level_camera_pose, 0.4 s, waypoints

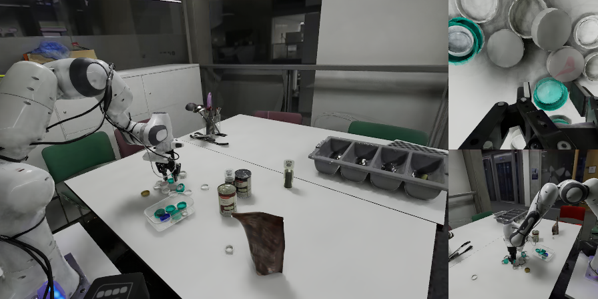R -310 609 1029, 0 100 -3, -93 1 37, 50. Camera 628, -3 41 91, 100 6 0
R423652507500600497407501537050

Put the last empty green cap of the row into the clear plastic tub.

R423653508500600499407500537050
